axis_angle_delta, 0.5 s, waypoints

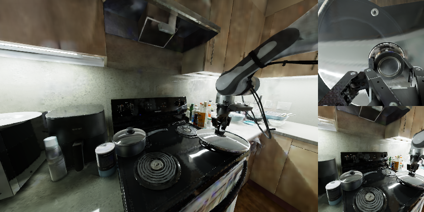R 479 -96 118, -5 5 -100, 6 100 5, 47. Camera 164 464 377, 89 -42 -20, -42 -91 2

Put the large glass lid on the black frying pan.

position: 1.3 -3.6 0.8; rotation: -0.52 -0.82 0.23 2.9; gripper: 0.6
